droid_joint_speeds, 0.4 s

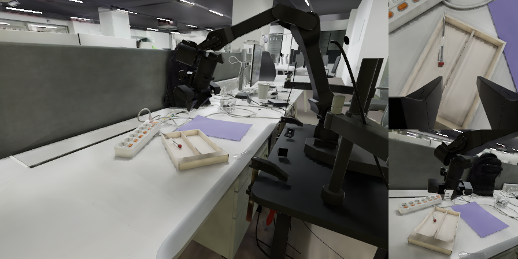R joints 23 114 91 -48 14 32, 436 137 168, 39 -9 -91, -21 -98 1, 38. Camera 52 753 341, 49 -80 -34, -85 -52 0

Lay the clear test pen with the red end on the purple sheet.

[0.00, 0.73, 0.61, -0.20, -0.08, 0.18, 0.65]
